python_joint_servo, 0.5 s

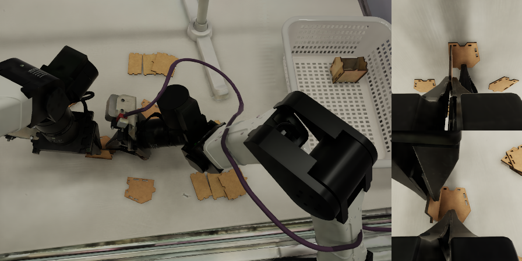R joints 46 124 54 46 -42 -17, 261 117 21, -1 95 -31, 100 1 0, 0. L joints -28 94 59 -55 0 -112, 242 144 53, 0 0 -100, 100 -9 0, 3. Camera 21 5 719, 37 -9 -93, -2 -100 9
right.servo_j([0.800, 2.164, 0.950, 0.800, -0.729, -0.291])
right.gripper.move(0.000)
left.servo_j([-0.482, 1.636, 1.030, -0.958, -0.006, -1.959])
left.gripper.move(0.003)

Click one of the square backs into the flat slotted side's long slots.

right.servo_j([0.800, 2.152, 0.958, 0.835, -0.739, -0.293])
left.servo_j([-0.483, 1.642, 1.037, -0.958, -0.005, -1.951])
left.gripper.move(0.000)
